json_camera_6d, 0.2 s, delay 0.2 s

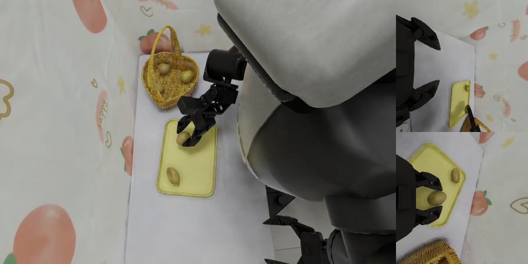R -63 25 779, -56 54 63, -39 -84 37, 50. L 193 329 619, -81 15 57, 4 -95 31, 92. Camera 808, 0 -32 -95
{"right": {"position": [-0.063, 0.025, 0.779], "rotation": [-0.729, 0.039, -0.684, -0.394, -0.841, 0.371], "gripper": 0.050}, "left": {"position": [0.193, 0.329, 0.619], "rotation": [-0.585, -0.277, -0.763, 0.042, -0.949, 0.312], "gripper": 0.092}}

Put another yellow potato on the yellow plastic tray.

{"right": {"position": [-0.089, 0.088, 0.780], "rotation": [-0.662, 0.329, -0.673, -0.637, -0.720, 0.276], "gripper": 0.032}, "left": {"position": [0.193, 0.329, 0.619], "rotation": [-0.585, -0.276, -0.763, 0.042, -0.949, 0.311], "gripper": 0.092}}
